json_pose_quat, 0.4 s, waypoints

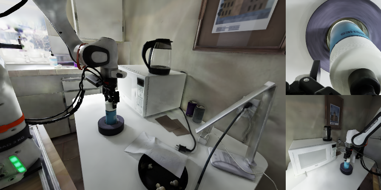R 391 -4 154, -1 0 -100, 10 99 0, 88. Camera 72 -521 460, 70 61 -37, 67 -74 6
{"arm": {"position": [0.391, -0.004, 0.154], "rotation": [0.004, -0.051, -0.999, -0.002], "gripper": 0.088}}

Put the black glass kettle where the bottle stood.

{"arm": {"position": [0.404, -0.002, 0.274], "rotation": [-0.009, -0.064, -0.998, 0.002]}}
